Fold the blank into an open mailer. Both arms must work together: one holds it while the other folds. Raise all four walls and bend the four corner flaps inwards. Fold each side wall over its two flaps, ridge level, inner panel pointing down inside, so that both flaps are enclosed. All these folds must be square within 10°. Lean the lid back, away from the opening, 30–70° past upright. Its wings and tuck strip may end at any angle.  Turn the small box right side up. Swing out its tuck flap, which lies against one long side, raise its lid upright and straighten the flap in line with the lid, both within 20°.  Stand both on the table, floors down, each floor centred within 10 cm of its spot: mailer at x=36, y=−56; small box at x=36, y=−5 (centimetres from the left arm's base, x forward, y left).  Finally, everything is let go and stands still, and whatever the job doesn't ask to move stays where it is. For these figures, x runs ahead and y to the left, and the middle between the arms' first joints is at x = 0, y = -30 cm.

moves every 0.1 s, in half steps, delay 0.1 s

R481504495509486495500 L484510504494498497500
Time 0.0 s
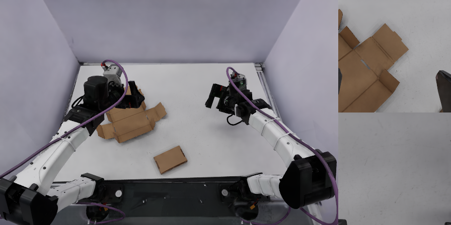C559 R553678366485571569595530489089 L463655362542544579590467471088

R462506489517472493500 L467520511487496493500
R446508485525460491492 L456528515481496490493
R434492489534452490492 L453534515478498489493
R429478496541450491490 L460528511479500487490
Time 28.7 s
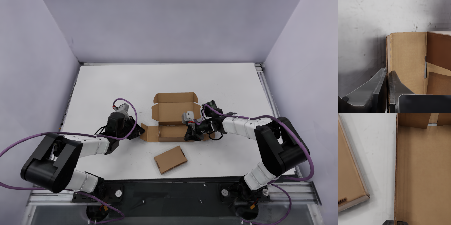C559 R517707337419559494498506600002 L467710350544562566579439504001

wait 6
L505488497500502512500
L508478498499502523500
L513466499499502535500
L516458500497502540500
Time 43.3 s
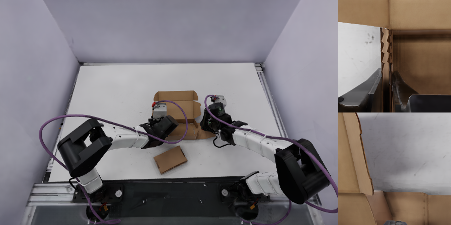C559 R539705356478571567596528502000 L486709352497565576600501503006

R480546497503500505500
R469524499505500504500
R460506497506502506500
R457502497505504504500
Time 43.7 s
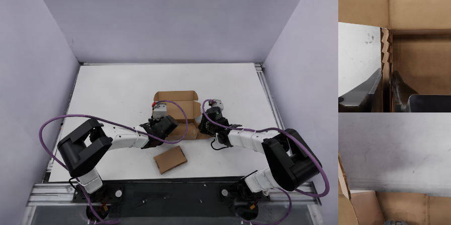C559 R536711356476570567596529504000 L486709352497565576600501503006

R472502499502506503500
R487500505502508503500
R496494509504510503500
R499490510504508503500
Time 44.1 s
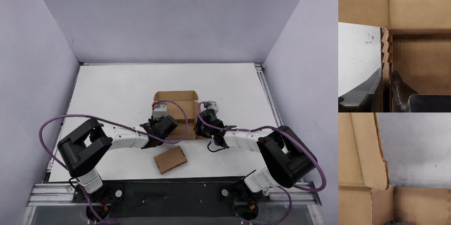C559 R533712355475571566596529505000 L486709352497565576600501503006

R525484504501506497500
R552478499497504490500
R572462499495504491500
R580444496496502493500
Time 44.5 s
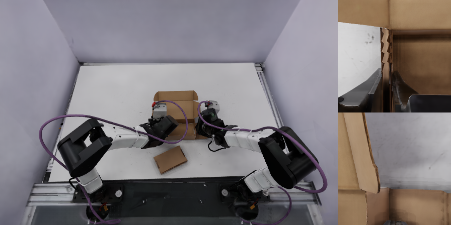C559 R538710356479571567596527501000 L486709352497565576600501503006

R567452488494496510514
R553472480490490524511
R545494470487488535521
R538508461484484541511
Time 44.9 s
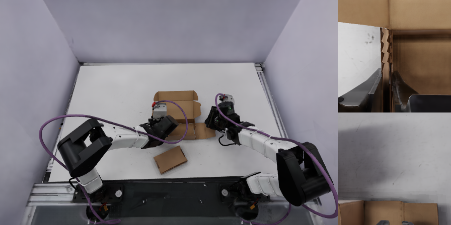C559 R549701359476568570593536498013 L486709352497565576600501503006

R529514449484482545519
R522506453487480551512
R523516460491480542525
R523526467495480532518
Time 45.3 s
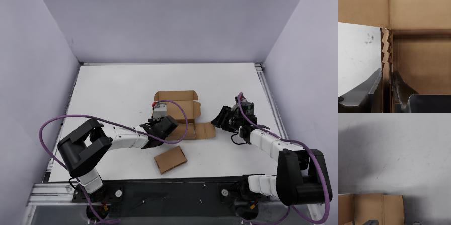C559 R558702357462565566584554495037 L486709352497565576600501503006

R508532468497480520513
R482532469496482514500
R461524471500484509500
R455518477501488506500
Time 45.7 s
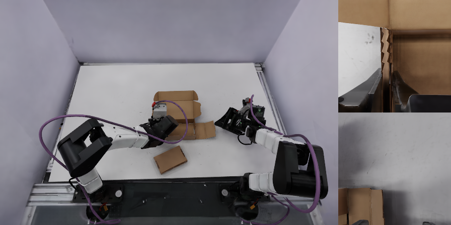C559 R561705356456563564580560496049 L486709352497565576600501503006

R452522476498490505500
R458520478496496505492
R466520480496500505492
R473520481493502504494
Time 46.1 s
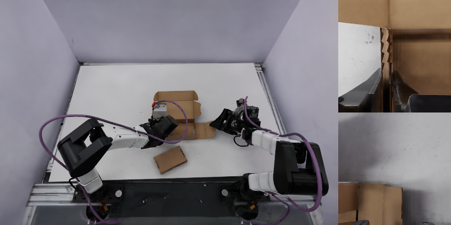C559 R554706355451561563580560503042 L486709352497565576600501503006

R479522482493502504489
R481524483493502504490
R480528481492502502492
R484526479492502502500
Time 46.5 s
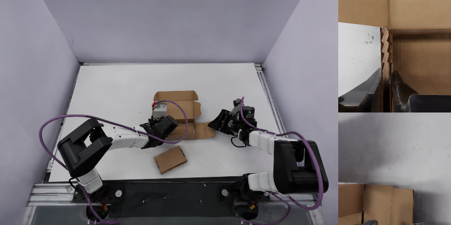C559 R552706355451561563579561503032 L486709352497565576600501503006

R488524479494502501468
R494520481494502501468
R496518480494502501480
R496518480494502501500
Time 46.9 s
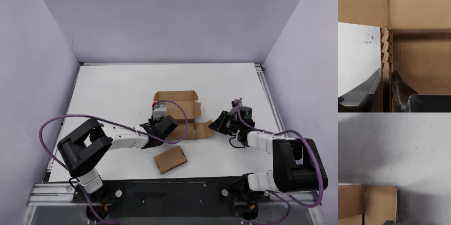C559 R550707355452561563579561502001 L487709352497565576600501503006

R497518479494502501500
R496516481495500503500
R496512484495500503499
R496506489
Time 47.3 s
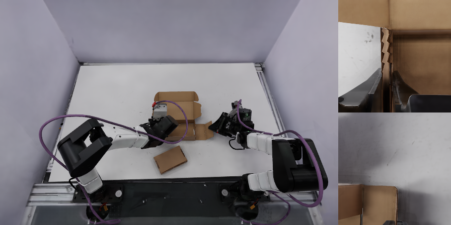C559 R550709354453561563579561501001 L486709352497566575600502502006

R497506490
R497504490
R497504490
R497504490
R497504490
R497504490
R497504490
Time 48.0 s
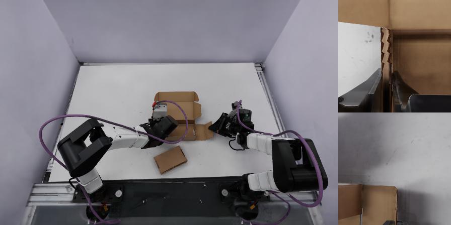C559 R550709354453561563579561500001 L486709352497566575600502502006

R498504492
R496504493
R496502493
R496502493
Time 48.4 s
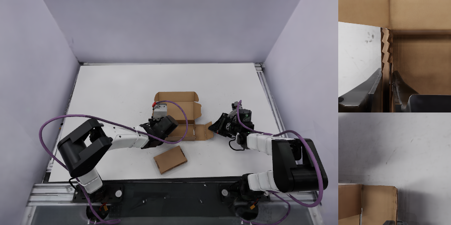C559 R550709354453561563579561500001 L486709352497566575600502502006

R496502493
R496502493
R497502495
R497502495
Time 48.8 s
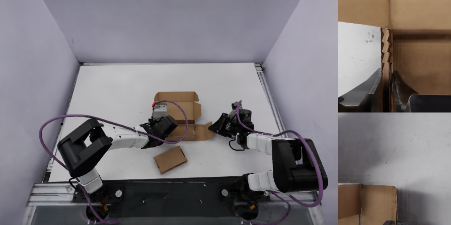C559 R550709353453561563579561500001 L486709352497566575600502502006

R497502495
R497502495
R498500497
hold
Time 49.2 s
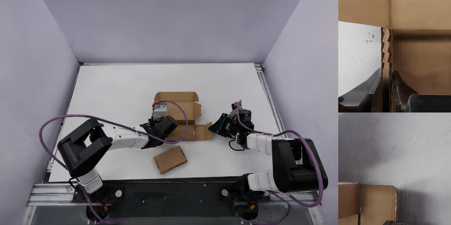C559 R550709353453562563579561500001 L486709352497566575600502502006

hold
hold
R495488498500498488499
R490476499501498477499
R485464502501498465499
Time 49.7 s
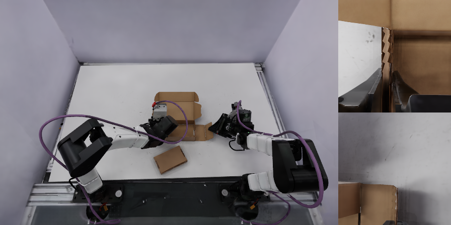C559 R550709352453563562580560499001 L486709352497566575600502503006

R483456507503498460499 L503498501
R481454511503498457499 L505498502
R480458509503500457499 L508498502
R477460508503500457499 L510498501
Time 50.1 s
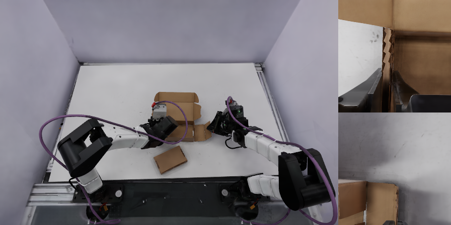C559 R547703352467572561591542500001 L485709352495565576600503504006

R474462507505500456499 L510498501
R470464508505500456499 L510498501
R467468507503500457499 L510498501
R467478507502502455499 L510498501
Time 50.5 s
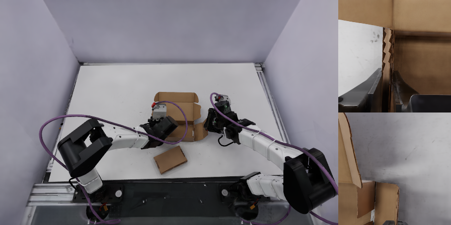C559 R541697352480576562597524502001 L485709352495565576600503504006

R467484507501502453499 L510498501
R469490506503502452499 L510498501
R472496507503502452499 L510498501
R476502506503502452499 L510498501
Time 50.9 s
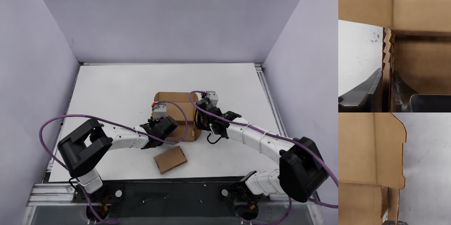C559 R533694352493578562600507503002 L485709352495565576600503504006

R482506505505504451499 L510498501
R501508506504504459514 L510498501
R515506506503504469513 L510498501
R523498508503504477510 L510498501
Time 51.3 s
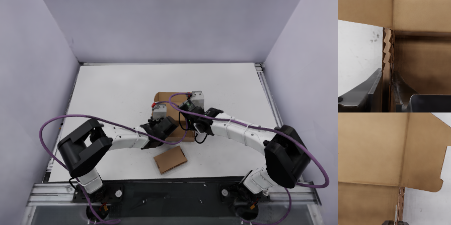C559 R528696349503580560599492506013 L486709352495564576600501505006

R523488524510508485500 L504500500
R512478542518510492500 L501502497496506505495
R506474547522510495500 L500504496496506505495
R499446548523510496500 L500504496496506505495
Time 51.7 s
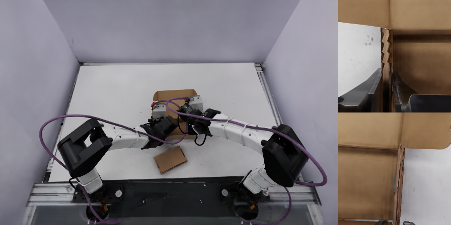C559 R530698346507583555599487508014 L487708353497564577600499505006

R497418548522508499500 L498502497496506505495
R508410539516508507500 L498502497496504505495
R529424523507508512500 L496502497497504504495
R553454505495508524504
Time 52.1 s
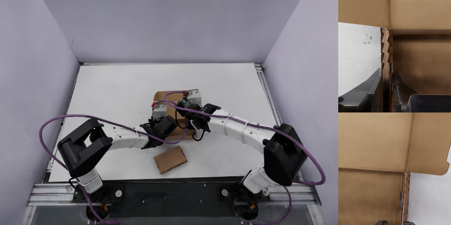C559 R528690351504581559599490506014 L487709352497565576600500503006

R562468500490506535500
R552490499493502545505
R537516493496498550500
R508530498501496555500
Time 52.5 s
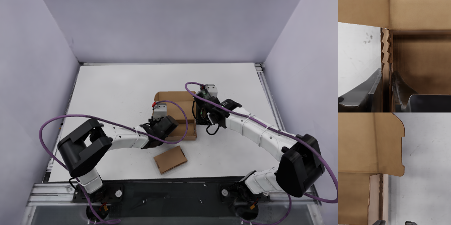C559 R539688350493584553600509499018 L487709352498566576600501502006

R488530507505494559500
R460516515509494550505
R444506520515496540505
R435498523516498521513
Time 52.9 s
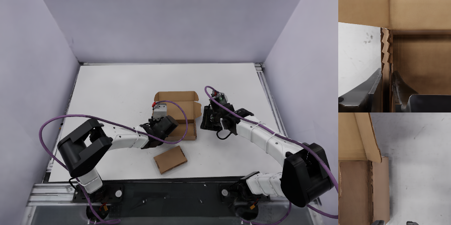C559 R539696348475583550596529500023 L487709352498566576600501502006

R436506520516500507510
R452524517510504485518
R472534520510508469512
R491530528515512457512
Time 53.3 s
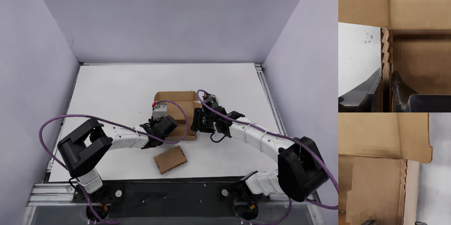C559 R529701346474584547596526506043 L487709352498566575600501502006

R501520534519512455500
R511506533519514464500
R519506530517514472491
R522506527516514480491
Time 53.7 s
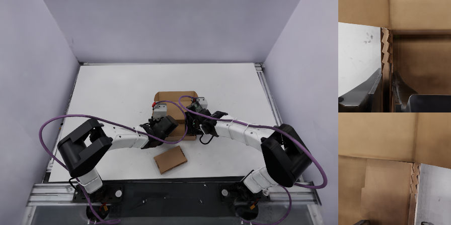C559 R528706348489586550599509507045 L487709352498566575600501502006

R516506525514512483493
R513506523513510486500
R508502523512508489500
R506498524514508492486
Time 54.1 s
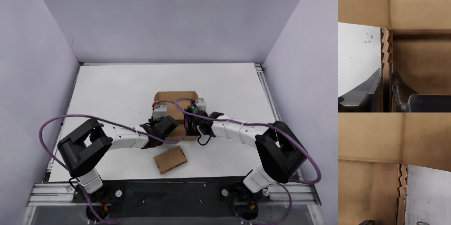C559 R530709348496586550600502506038 L487709352498566575600501502006

R505498525513508495486
R506494524514508497478
R511492524512508498487
R511492524512508498491
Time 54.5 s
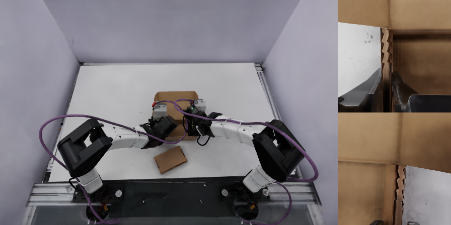C559 R530710348497586551600500506013 L487709352498565576600501502006

R512492521512506498500
R511492519512506498487
R509492520512506498487
R508492518511506499492
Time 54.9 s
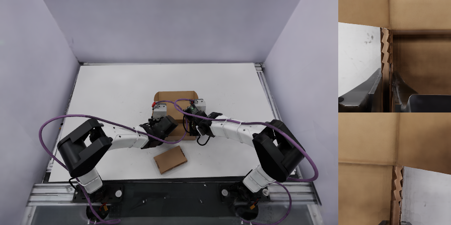C559 R531709349498586551600500505007 L487709352498565576600501502006

R507494517511506499494
R506494515509506500494
R503494514509504500494
R505494513509504500494
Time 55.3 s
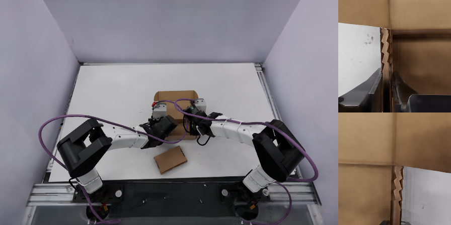C559 R531709349498585553600499504006 L487708352498565576600501503006

R504494511507504501494
R503494510506504499494
R501492506 L501504497
R501492506 L500504496
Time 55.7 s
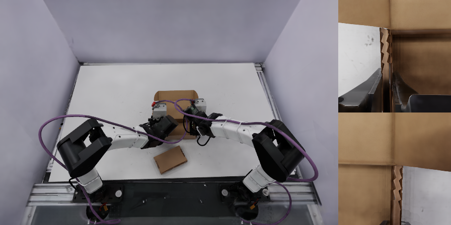C559 R531710350499584554600499504006 L487708353497565576600500503006

R503492505 L500504496
R503494505 L500504496
R500494504 L500504496
R500494504 L500504496
R500494504 L500504496
R502494503 L498504497
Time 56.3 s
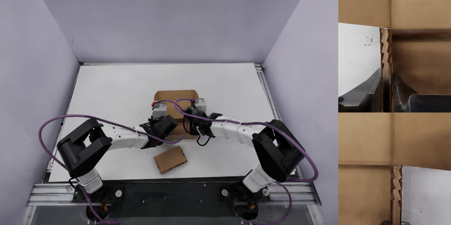C559 R531709350499584555600499503006 L487708353498564576600500503006

R499494503 L498504497
R499494503 L498504497
R499496503 L498504497
R499496503 L498504497
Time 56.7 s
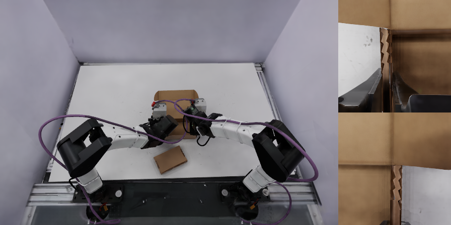C559 R531709350500584555600498503006 L487708353498564576600499503006

R498496501 L498504497
R498496501 L498504497
R498496501 L498504497
R498496501 L496502497
R497498502 L496502497
R497498502
R497498502
R497498502
R497498502
R497498504
R497498504 L500500500501500502519
R497498504 L500500500501500502519
R497498504 L500500500501500502517
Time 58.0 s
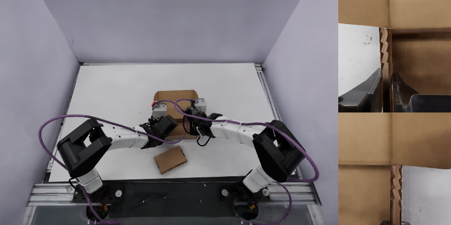C559 R532709350500583556600498503006 L486709352497566575600501502014

R495502496 L505494509504496495500
R495502496 L506492510504496495500
R496502497 L505494509504496495500
R495502496 L507494508504496495500
R496502497 L508468498504498495500
R496502497 L507442487504498495500
R496498497 L506418478504496495500
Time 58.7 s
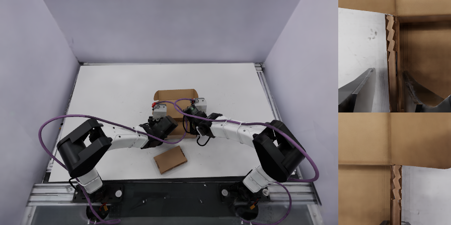C559 R532708351501583556600498502006 L485709351496567574600503502023

R497496495 L509400472506496494500
R508498493 L508406466504508500500
R517500490494498501494 L499424457501520511500
R540504494493498499494 L491442450497532520500
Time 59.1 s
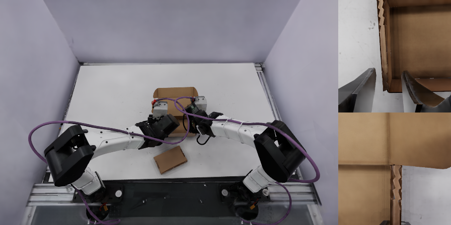C559 R531706353500581558600500501006 L487697346500567574600502498023

R556508494492498498494 L491448448495540524500
R575516495490496494494 L501456444493544524500
R588528490487494493494 L508460441493546524500
R571536479486492492494 L514472455494536517500
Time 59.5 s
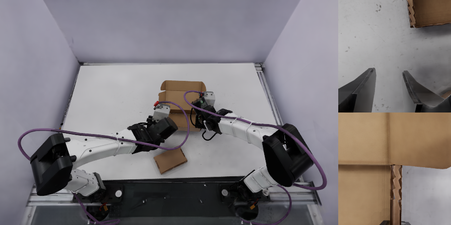C559 R539702357501580561600503495006 L485691338505569572597512481023

R569536480484490493494 L520480454495534516500
R568534483487488493494 L528488452494534515500
R565532485485488494494 L533488452495532512500
R577534487487490493494 L535488448495532512500
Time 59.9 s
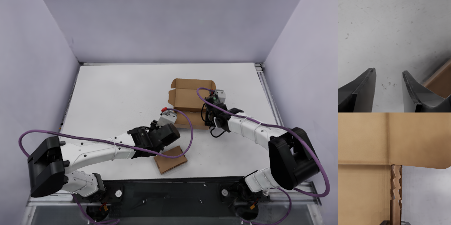C559 R551703360504580560600502491006 L487690330510573568591521464023

R575534486486490496494 L536488450495532512500
R569536484486488496494 L533492452495530512500
R569536484487488498494 L537496447493532513500
R571536488487488498494 L535500444494532515500
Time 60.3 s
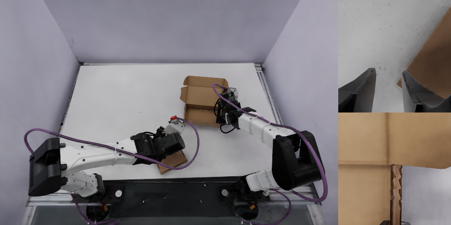C559 R564703363507580559599501487006 L491688322515575564582526450023

R558536486487486498494 L534502449494530515500
R562536488488486500494 L536504441494534517500
R560540489487486501494 L538502437492536518500
R541540487487486501494 L534502449494530515500
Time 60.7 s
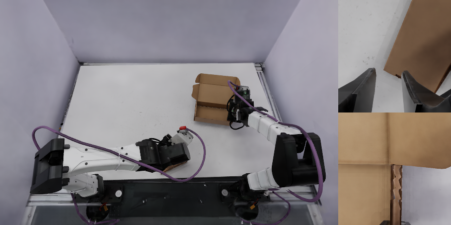C559 R578703365510580559599500484006 L496689314519579559571530437023

R537544488487486501494 L535506444493532516500
R530544492487486501494 L531508444494532517500
R517542493488484502494 L530506451494528515500
R510536492489486504494 L526516456494524510500
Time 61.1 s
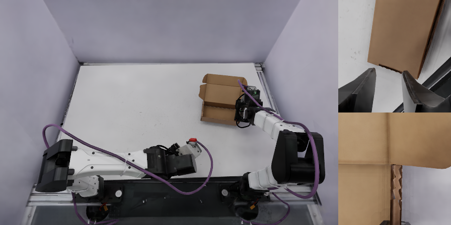C559 R587705365511581557598499482006 L501690304521583552555534424023

R496530493490484503494 L518524467495516507500
R491526496493486504494 L517530470497514506500
R486528496493486504494 L518532471497512506500
R488528495491486505494 L518530474497512504500
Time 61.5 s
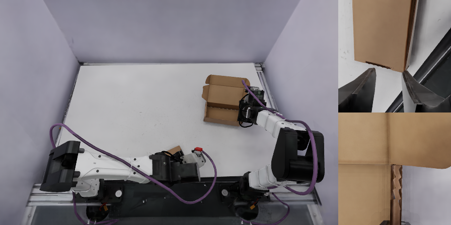C559 R589705366511581558598499483006 L502693300521584549548535420023

R487528493490486503494 L516526480497508502500
R488528491490488503494 L517522481497508499500
R488528491490488503494 L515524482497508499500
R488528491490488503494 L515526482497508499500
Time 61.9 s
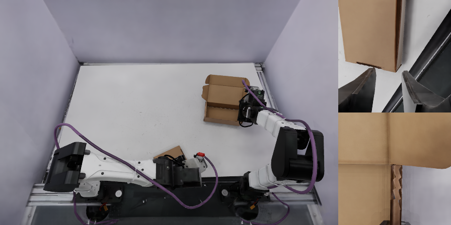C559 R589705366511581558599499484006 L503695298521585548545535418023

R488530491490488503494 L515526482498508501500
R488528491490488503494 L514520488
R488526491491490505494 L513516490
R491518491495492503494 L512512493
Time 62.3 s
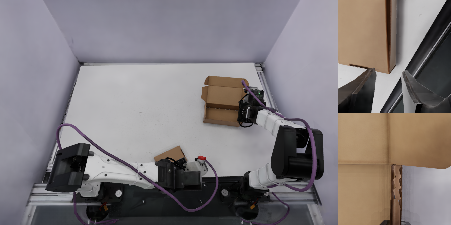C559 R589707366509582557599499485006 L503697296521586547542535417023

R492516493495492503494 L510510494
R492516493495494503494 L510510494
R493514492495496503494 L510510494
R496510493 L509510495
